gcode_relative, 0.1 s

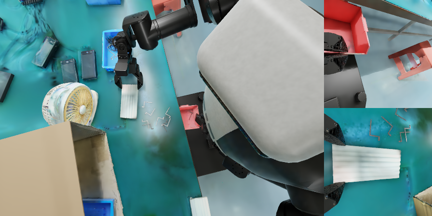R 325 -272 13, 15 47 -87, 97 -25 3, 73. L 15 -78 -81, 19 -73 -66, -92 11 -39, 3. Camera 237 34 872, -5 -20 -98, -97 23 0

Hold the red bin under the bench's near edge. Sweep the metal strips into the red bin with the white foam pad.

T1 G91 G1 X0.2 Y0.1 Z-0.6 A0.0 B0.0 C0.0 S49.7
T2 G91 G1 X0.5 Y-1.1 Z-0.3 A0.1 B-0.1 C-0.2 S0.0
